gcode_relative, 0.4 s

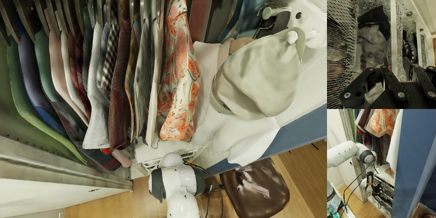R 498 -98 -253, 57 -49 -66, -78 -5 -63, 36. Camera 298 13 1036, 47 -10 -88, -20 -98 1

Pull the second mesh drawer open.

G91 G1 X3.6 Y-5.1 Z-7.3 A-0.1 B0.2 C-0.1 S36.0
